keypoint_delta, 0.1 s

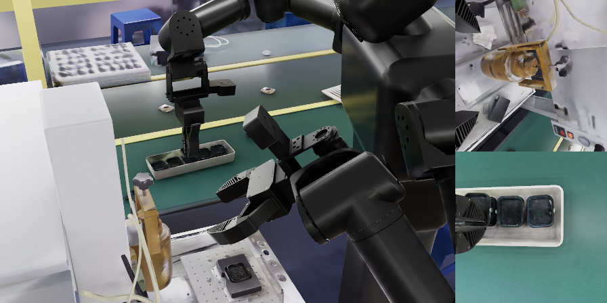R -98 721 1202, 0 100 0, 40 0 -92, 6. L -31 534 677, -81 58 12, 14 -1 99, 94. Camera 765, 0 51 86, 100 0 0

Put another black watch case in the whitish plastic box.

R500513500502499494498499505
